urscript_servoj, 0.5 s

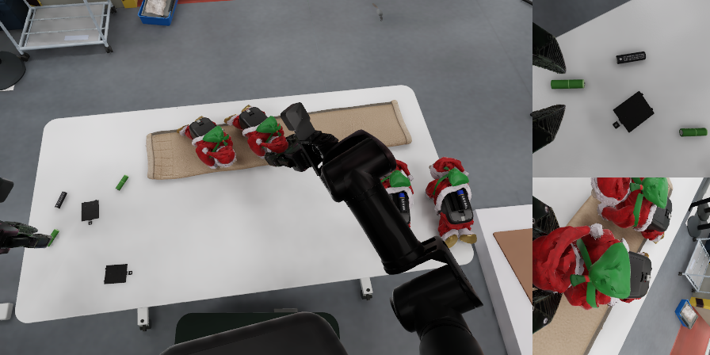R joints -41 -17 34 -85 -17 62 22, 612 -53 91, 50 45 -74, 67 -74 0, 47. L joints 2 61 6 -97 8 64 -56, 382 545 64, 25 -12 -96, -41 -91 0, 39. Camera 152 -10 922, 41 -2 -91, -1 -100 1
servoj([-0.7197, -0.2956, 0.5965, -1.4816, -0.2911, 1.0817, 0.3823]) # right
rq_move(128) # right
servoj([0.0331, 1.0585, 0.1091, -1.6858, 0.1361, 1.1195, -0.9809]) # left
rq_move(150) # left

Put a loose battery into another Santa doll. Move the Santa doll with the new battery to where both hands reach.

servoj([-0.7342, -0.3143, 0.6202, -1.4782, -0.3414, 1.0735, 0.3519]) # right
rq_move(247) # right
servoj([0.0182, 1.0478, 0.1060, -1.6646, 0.1301, 1.1352, -0.9661]) # left
rq_move(149) # left
